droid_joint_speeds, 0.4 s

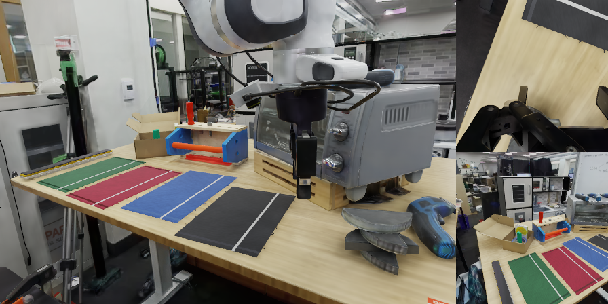R joints 2 5 -33 -136 4 140 30, 429 -265 108, 0 0 -100, 91 40 0, 72. Camera -16 -410 305, 81 52 -28, 53 -85 -5

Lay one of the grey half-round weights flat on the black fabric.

[-0.16, 0.26, -0.01, 0.31, 0.19, -0.12, -0.17, 0.15]
